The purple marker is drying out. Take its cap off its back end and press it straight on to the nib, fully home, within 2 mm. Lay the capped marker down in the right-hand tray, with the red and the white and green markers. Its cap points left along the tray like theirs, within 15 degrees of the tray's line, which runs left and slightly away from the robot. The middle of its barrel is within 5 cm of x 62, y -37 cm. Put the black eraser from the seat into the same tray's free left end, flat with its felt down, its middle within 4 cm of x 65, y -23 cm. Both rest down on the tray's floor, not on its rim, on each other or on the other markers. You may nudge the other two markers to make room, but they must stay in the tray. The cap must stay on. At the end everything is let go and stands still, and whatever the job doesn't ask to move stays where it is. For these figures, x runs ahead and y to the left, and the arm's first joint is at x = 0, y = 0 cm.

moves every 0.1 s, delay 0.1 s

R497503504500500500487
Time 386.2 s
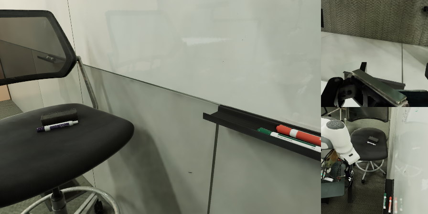C522 R492491323521597490428523566088e382419258

R494506508500501500487
R484514521501502501489
R475522533501504502500
R463533548502505503500
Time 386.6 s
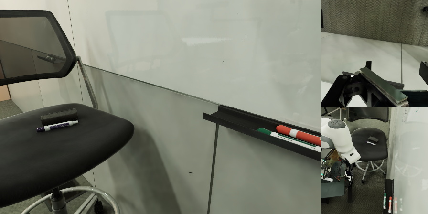C522 R488494328520597489429522567076e383419260

R457540558503506503500
R453545564504507503500
R451547566504508503500
R451547565504509503500
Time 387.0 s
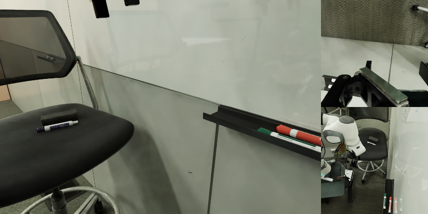C522 R474506347517598491432518571076e386418265

R451547565504509504500
R451546565503509504500
R451546565503509504500
R452546566503509504500
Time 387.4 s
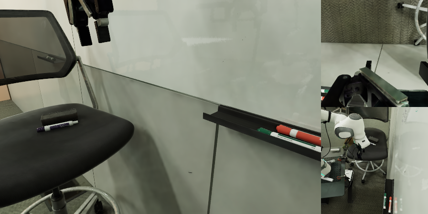C522 R459520366513599492437514576076e392417274

R452545568503509504500
R453544569503509505500
R453544571503509505500
R453544571503509506500
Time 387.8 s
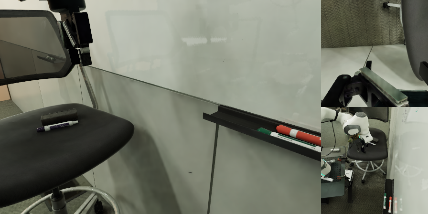C522 R447531383511599494441511580076e398417286

R452545572503509506500
R452546572503509505500
R453546572503509505500
R454547572502509504500
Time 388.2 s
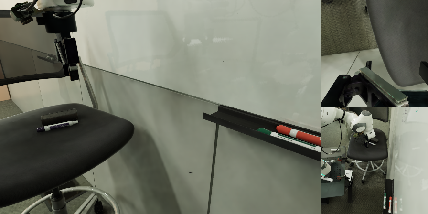C522 R431544403505600497447505585076e406422302

R456547572502509504500
R457548571502508503500
R458550571502508503500
R462548564501506501500
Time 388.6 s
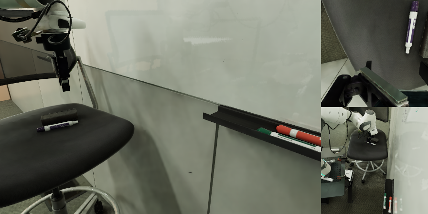C522 R417557422500600499453501588076e411431319

R467547558500504500500
R476541548
R483535540
R491526529
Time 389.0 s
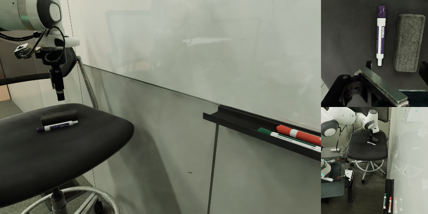C522 R406569436498600500455500589076e412442333

R496518521
R500510513
R503504507
R504501502
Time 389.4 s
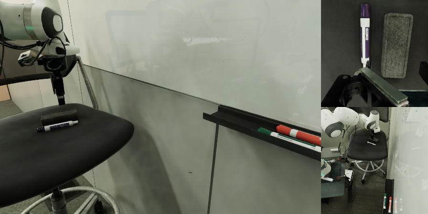C522 R404574442498600500455499589076e412448338

R504501499
R504501498
R503501497
R502501497
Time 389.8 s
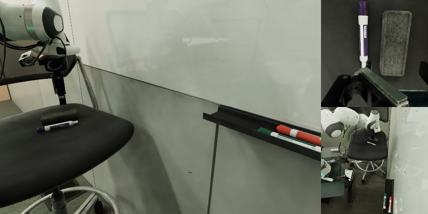C522 R405574442499600500456500590076e412449339

R501500498
hold
hold
hold
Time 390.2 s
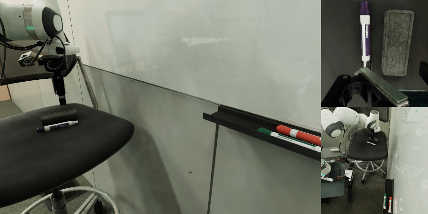C522 R405574442500600499456501590076e411449339

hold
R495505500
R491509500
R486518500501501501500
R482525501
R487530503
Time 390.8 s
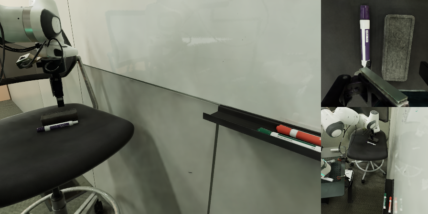C522 R402577441500600498457502590076e411450340

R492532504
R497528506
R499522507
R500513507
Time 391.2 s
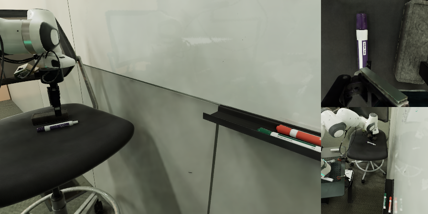C522 R400586440500600497457503590076e410454343

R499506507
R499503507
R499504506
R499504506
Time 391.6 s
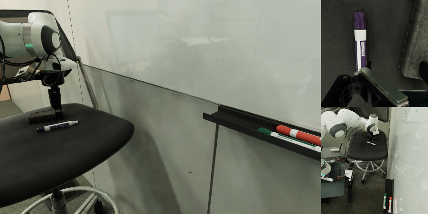C522 R400586441500600498457502590076e410455343

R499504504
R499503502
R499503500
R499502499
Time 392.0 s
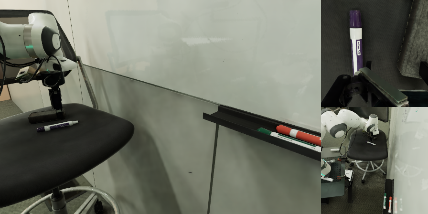C522 R400587442500600500457500590076e410455344

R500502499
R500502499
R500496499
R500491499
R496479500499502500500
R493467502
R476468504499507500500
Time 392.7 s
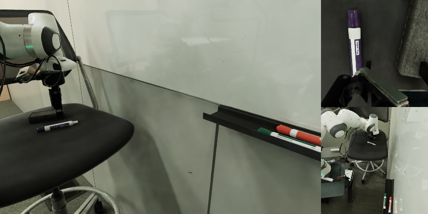C522 R399584444500600502458498591076e408455344

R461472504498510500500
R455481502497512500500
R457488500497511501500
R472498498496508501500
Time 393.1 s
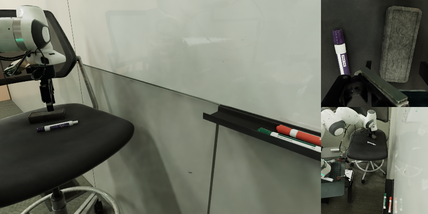C522 R387581447501600503467498594076e404455344

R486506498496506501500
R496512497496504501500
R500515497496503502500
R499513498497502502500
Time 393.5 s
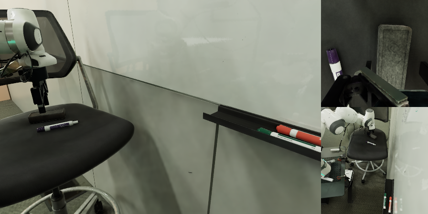C522 R385585446502600501470499595076e402457345

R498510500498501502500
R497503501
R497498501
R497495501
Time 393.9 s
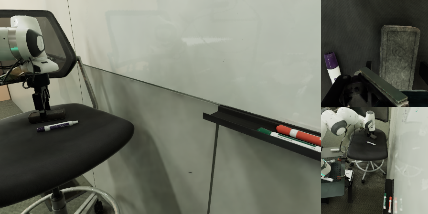C522 R385589446501600500471500596076e402459347

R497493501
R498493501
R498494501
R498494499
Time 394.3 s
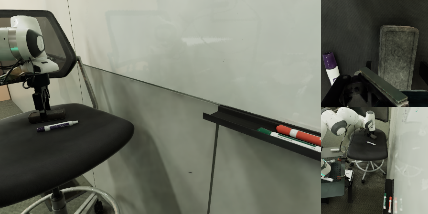C522 R385588447501600501471500596076e402459347

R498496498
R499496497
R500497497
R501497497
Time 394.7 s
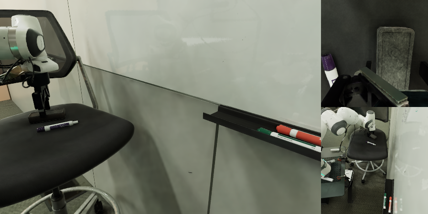C522 R384588447499600501472499596076e402459347

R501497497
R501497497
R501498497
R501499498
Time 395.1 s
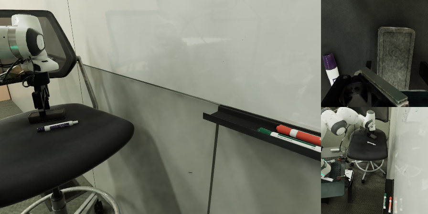C522 R384587446500600500471500596076e402459347

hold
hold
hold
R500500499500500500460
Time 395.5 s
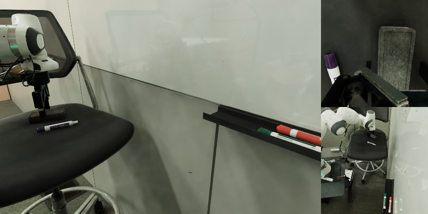C522 R384587446500600500471500596074e402459347

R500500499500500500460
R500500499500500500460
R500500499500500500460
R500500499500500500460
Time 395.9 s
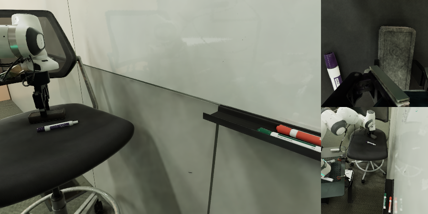C522 R384587446500600500471500596046e402459347

R500500499500500500460
R500495499500500500460
R500489499500500500460
R500473499500500500460
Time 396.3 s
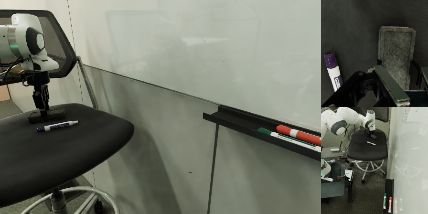C522 R384586446500600500471500596045e402457346

R500458499
R509441493500498499490
R518430486500495499490
R539438474499486497490
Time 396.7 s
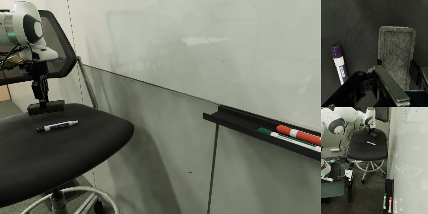C522 R386573447501600500470501595045e402451341

R557450463498478495490
R570465456498473495490
R575475452498471494490
R576478452498470493490
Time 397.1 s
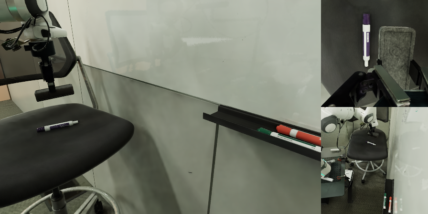C522 R405559436506600498449505586045e406440331

R574478454499469492490
R572477457500469492490
R572477460501468492490
R572477461502468492490
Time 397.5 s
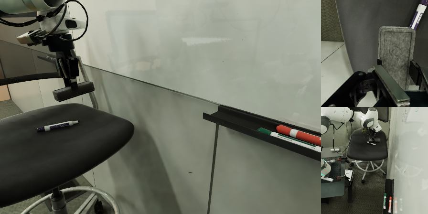C522 R431553421513599496424512564045e410430319

R573477462502468491490
R574476462502468491490
R575476463502468491490
R575476464502467491490
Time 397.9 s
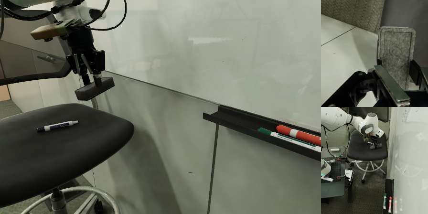C522 R454547408519598500409517538045e412425308

R576476465502467490490
R577478466502465489490
R577480467501464489490
R578484469501464489490
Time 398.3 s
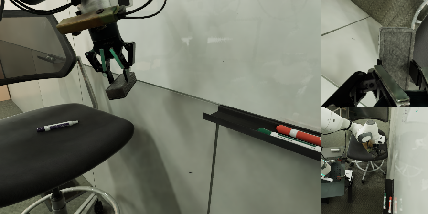C522 R477541395524597507403524507045e413422300

R579486470501465489490
R580491473501466490490
R580495475501467491490
R579500480501467491490
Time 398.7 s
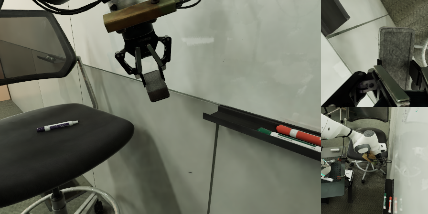C522 R501539382528595514408531476045e417421296

R580506484501467491490
R575510490501470491490
R572512496501472491490
R562510503501476492490
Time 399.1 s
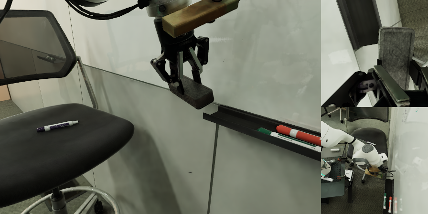C522 R520541373529593521421536450045e423424295

R553508508501480493490
R540505512502485495490
R531502514503489496490
R522500516503493496490
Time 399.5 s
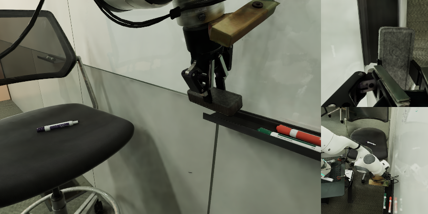C522 R529543370529593524429537440045e429426296

R517499516503495497490
R513498516503497497490
R512498516503498497490
R512498515503498497490
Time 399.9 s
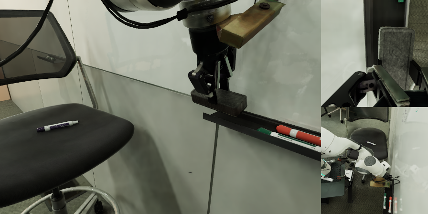C522 R530543371529593524431537438045e431427296

R512498514503499497490
R510499512503499498490
R508501507
R505501503
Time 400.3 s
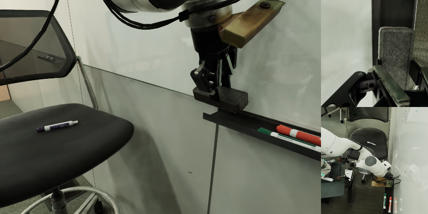C522 R533543374530591527432541439045e433428296

R502500501
hold
R498499500
R498499499
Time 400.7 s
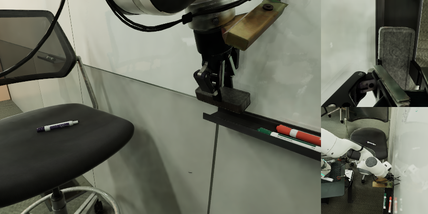C522 R534543375530591528433541439045e434428296

R498499498
R498499498
R498499498
R498499498
R499499498
R498499498
R498499498
R498499498
R498499498
R498499498
R498500498
R499500498
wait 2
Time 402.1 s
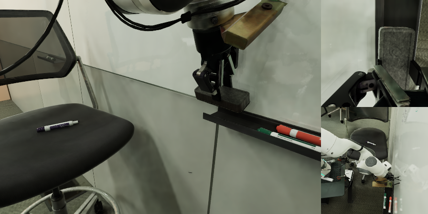C522 R533543375530591528433541439045e433428296

R502505501
R503509502
R504514503
R506520504
R507523505
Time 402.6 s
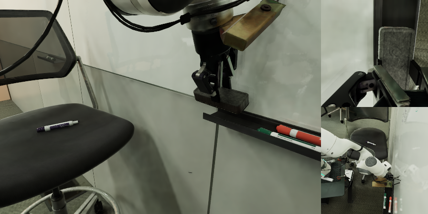C522 R533545374530592527433540438045e434429297

R507524505
R506522505
R506518505
R505513505
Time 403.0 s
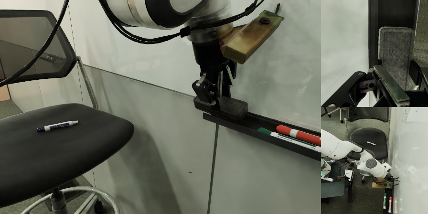C522 R533550374529592527433540437045e436430298

R505509505
R505506506
R505505505
R505505505
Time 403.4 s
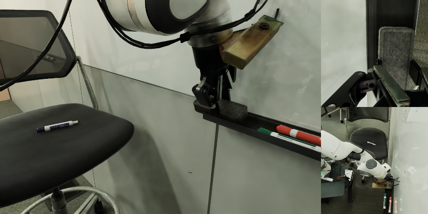C522 R533551374530592527433540438045e437431298

R504505505
R504504505
R503503504
R502503503
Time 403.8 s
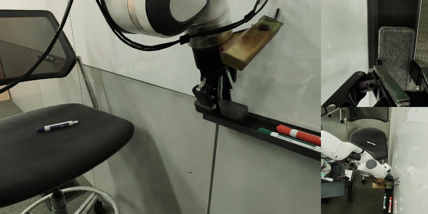C522 R534551375531591528433541439045e438431299

R502503502
R501503501
R500503500
R499503500
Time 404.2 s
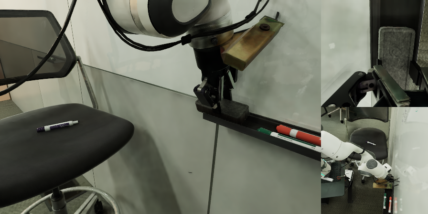C522 R535551376531591528433542439045e438432299

R499503499
R499503499
R499503499
R499503499499500501516
R499503499499500501516
R498502499499500501516
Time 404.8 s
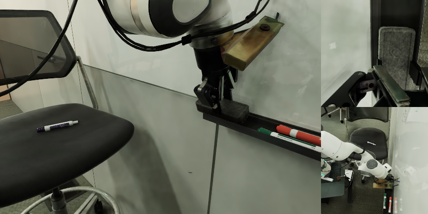C522 R535552376531591528433541439055e438432299

R499501499500500500511
R497492496
R496486495
R490473491
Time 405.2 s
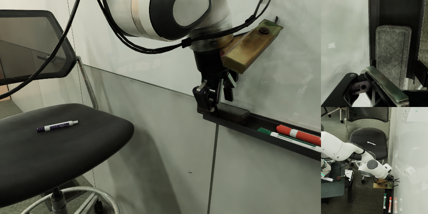C522 R535553376530591528433541439062e438432299

R483460488
R465458492499501502500
R446463496497503504500
R423474506496505507500
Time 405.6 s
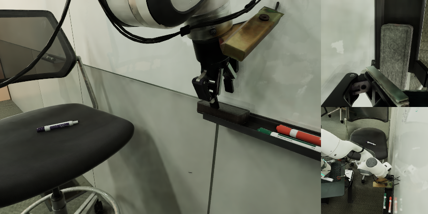C522 R529544377530591527431541440062e432428298

R409483514495506507500
R401490517494507507500
R401494516494508507500
R403498514494508506500
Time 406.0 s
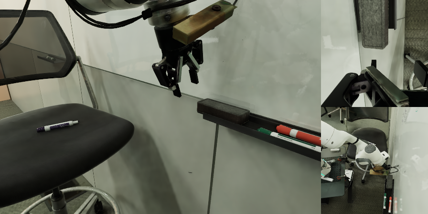C522 R506544386526594522426534442062e423424298

R406501512494507506500
R408505512495507505500
R410508512495506504500
R412511512495506503500
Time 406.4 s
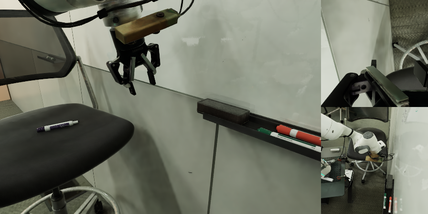C522 R478547396521596517420527446062e416422299

R414513512495505503500
R415515513496505502500
R417517514496505502500
R418520516496505502500
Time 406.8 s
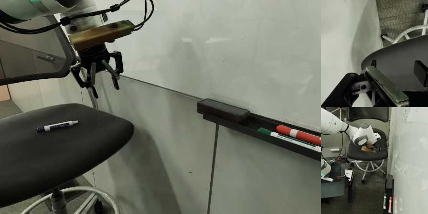C522 R448554404518597513417522450062e412423304

R419522517496504503500
R420522520496504503500
R422521523495504503500
R424522525495505502500
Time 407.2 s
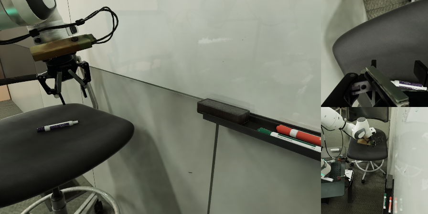C522 R425561409515598511414518452062e410426311

R425523527495505502500
R433526525496504501500
R441527523497502501500
R456526518
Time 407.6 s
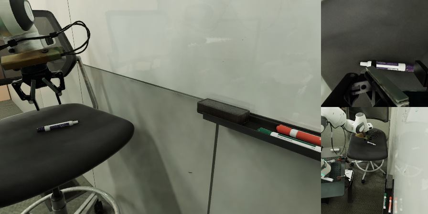C522 R402570417512599508412514454062e408432321

R468524515
R481517511
R490510508
R497502505
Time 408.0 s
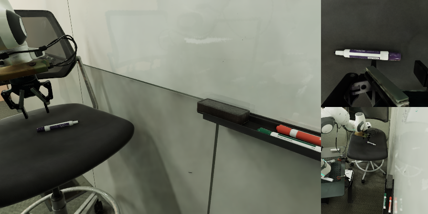C522 R392578421511599507412513455062e407438329

R501496503
R503493501
R504492499
R504492498
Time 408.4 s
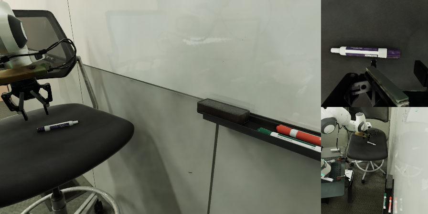C522 R391579422511599507412513455062e407439331

R504492498
R503492498
R503493498
R502494497
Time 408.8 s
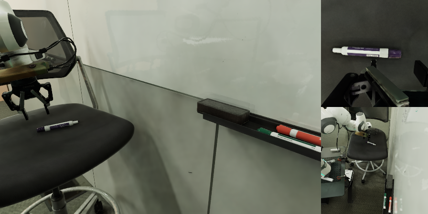C522 R392578422512599506412513455062e407439330

R502495497
R501497497
R500499497
R500501496
